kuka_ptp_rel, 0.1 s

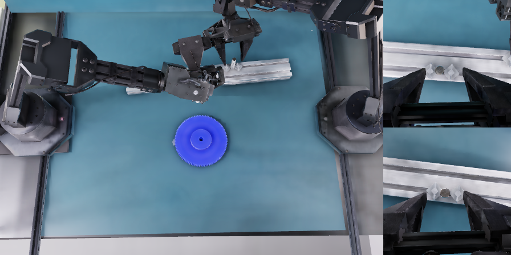R joints -36 32 -6 20 90 -146, 175 -112 63, -50 -14 -85, -26 97 -1, 49. L joints -2 31 -6 38 74 -115, 120 8 75, 58 9 -81, 19 -98 2, 48. Camera -296 15 954, 28 0 -96, 0 -100 0

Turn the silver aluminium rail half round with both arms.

R: PTP_REL {A1 0.03, A2 -0.01, A3 0.11, A4 0.00, A5 -0.07, A6 -0.01}
R: GRIP(48.3)
